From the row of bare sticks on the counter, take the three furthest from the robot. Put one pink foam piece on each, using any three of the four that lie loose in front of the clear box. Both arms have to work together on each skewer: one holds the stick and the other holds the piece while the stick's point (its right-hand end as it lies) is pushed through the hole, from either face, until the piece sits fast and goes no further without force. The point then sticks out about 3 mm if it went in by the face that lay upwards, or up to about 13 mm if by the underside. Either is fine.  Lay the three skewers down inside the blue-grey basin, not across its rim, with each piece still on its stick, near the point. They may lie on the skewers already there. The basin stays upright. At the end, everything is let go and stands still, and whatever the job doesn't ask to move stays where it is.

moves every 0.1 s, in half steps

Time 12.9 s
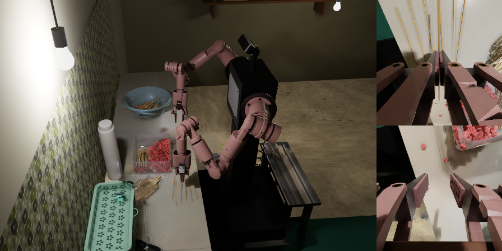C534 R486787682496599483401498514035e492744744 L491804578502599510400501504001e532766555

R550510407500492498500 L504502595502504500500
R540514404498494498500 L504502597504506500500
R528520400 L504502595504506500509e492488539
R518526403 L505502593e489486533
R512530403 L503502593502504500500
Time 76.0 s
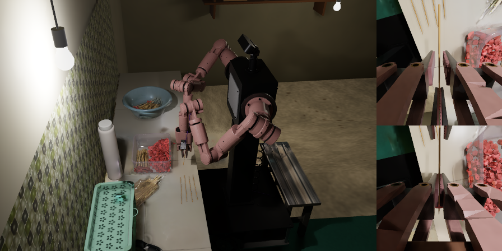C534 R496787628497598483401499510001e515731700 L494790609502598518401500510014e522756567

R503496532 L499482490
R489492565498498500500e463540552 L501466470500500500524
R479488592496498500500e448552575 L503456450500500500524
R456492612494496499500 L504460440502500500516
R442492615490494499500 L506470436
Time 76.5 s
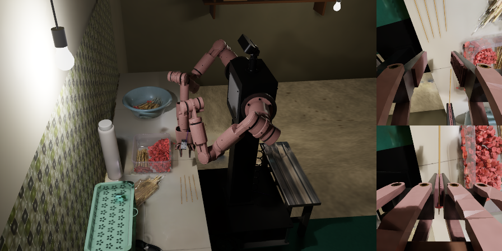C534 R491784649498598478400500507001e505742716 L495782598503598518401501511038e519754564

R434494620490496501500 L505482450
R436494618492496501500 L501490468
R434492620492494501500 L501494486
R434492620492494501500 L498498496
R436494620492496499500
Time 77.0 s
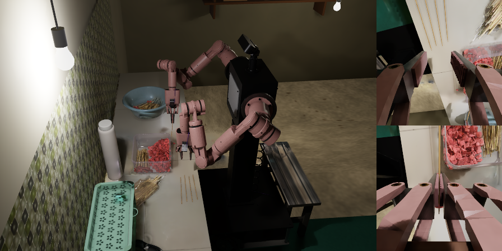C534 R474782681500595470400500500001e495748744 L496780592503598518401501511038e517753556

R434492620490496499500
R436492620490494499500
R438492620492496499500e488482615 Le493496485
R438492618492496501500e493476612 Le494494483
R433492624494496501500
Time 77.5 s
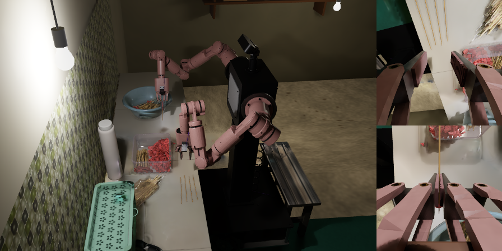C534 R457779713502592461400499493001e492745772 L495780592503598518401501510038e516752554

R439492622492496499500
R444494619492496499500
R451500626
R459502627498500500500
R463504631
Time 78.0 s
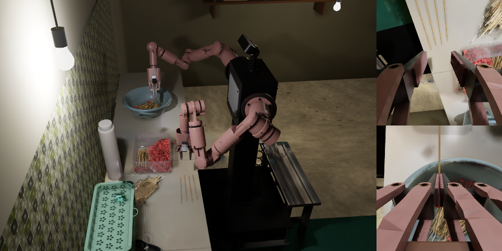C534 R443779746504590457401499489001e493736791 L495780592503598518401501510038e516752554

R469506628 Le493494485
R471516626 Le494494483
R471524626
R481560591
R488590557
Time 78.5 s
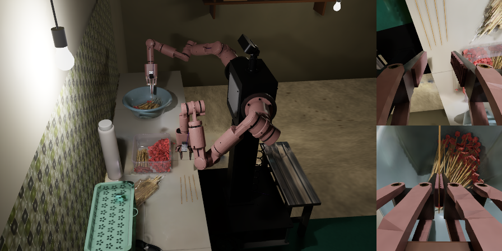C534 R436789776503590457401498490001e494727800 L495780592503598518401501510038e515751552

R495596532
R501592512
R502566502
R502542498
R500520498 Le495496487
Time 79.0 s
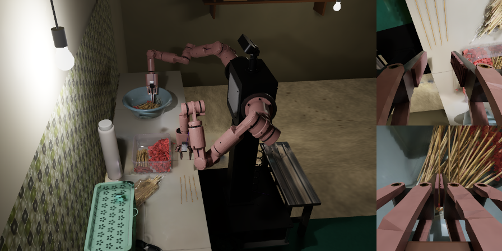C534 R436807780503590457400499491001e494731797 L495780592503598518401501510038e515751552

Le495496487
hold
hold
R500500500500500500526
R500498500500500500526
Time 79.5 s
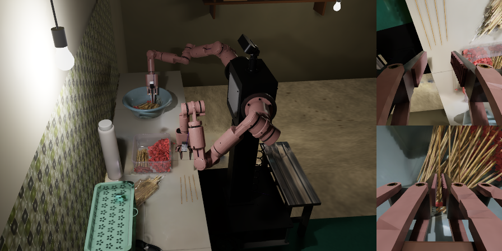C534 R436808780504590457400499491015e494730797 L495780592503598518401501510038e515751550

R499484506500500500520
R499472514
R500436524500500500540
R501404526500500500540
R504392521500500502540
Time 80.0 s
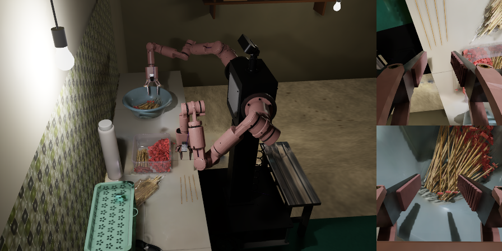C534 R437792784504590456400500490063e493724800 L495780592503598518401501510038e515751550

R509392509500500502525
R506424505502500500513
R504456502
R500480500
R500496502
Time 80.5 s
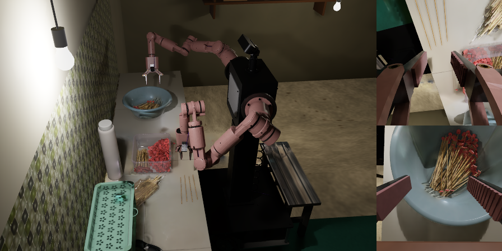C534 R438777785504590457401500490081e493718803 L495780592503598518401501510038e515751550

hold
hold
hold
hold
hold
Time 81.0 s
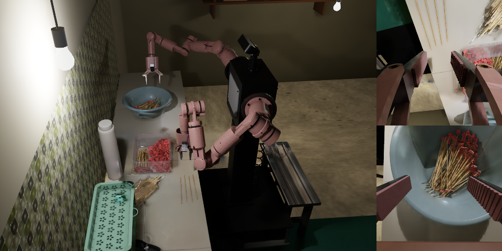C534 R438777785504590457401500490081e493718803 L495780592503598518401501510038e515751550

hold
hold
hold
hold
hold
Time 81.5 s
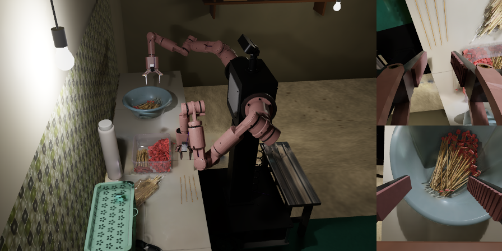C534 R438777785504590457401500490081e493718803 L495780592503598518401501510038e515751550

hold
hold
hold
hold
hold
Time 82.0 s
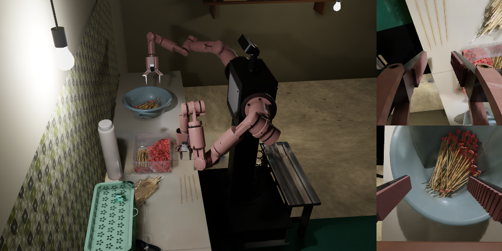C534 R438777785504590457401500490081e493718803 L495780592503598518401501510038e515751550

done
